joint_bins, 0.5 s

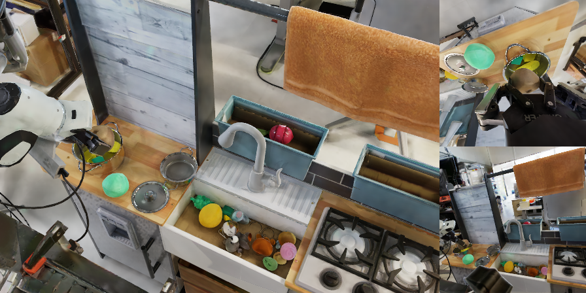R joints 58 62 -22 -101 73 184 -9, 617 283 88, 51 -1 -86, 23 97 12, 70. Camera 150 -336 921, 56 31 -77, 48 -88 0

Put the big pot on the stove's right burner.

124 134 132 133 128 131 126 240
